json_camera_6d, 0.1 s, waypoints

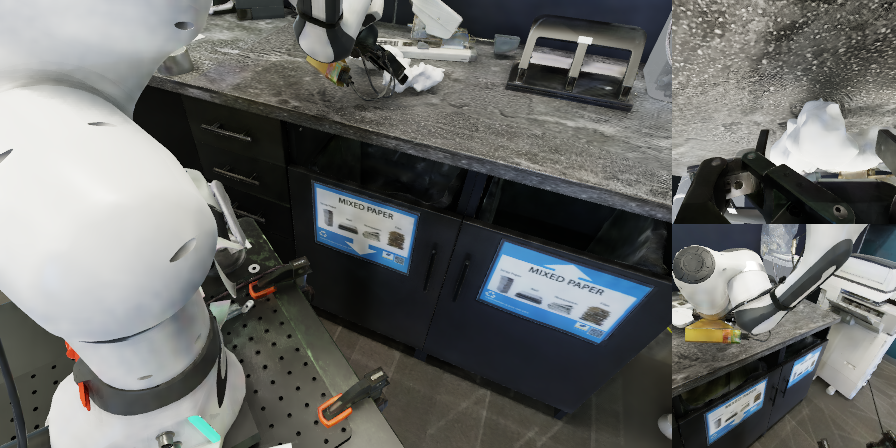R 130 -337 886, 64 29 72, -46 -60 65, 88. Camera 436, 0 -71 -70
{"arm": {"position": [0.130, -0.337, 0.886], "rotation": [-0.618, 0.747, 0.246, -0.464, -0.598, 0.654], "gripper": 0.088}}

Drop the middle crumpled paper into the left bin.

{"arm": {"position": [0.127, -0.337, 0.890], "rotation": [-0.622, 0.741, 0.253, -0.478, -0.615, 0.627], "gripper": 0.087}}
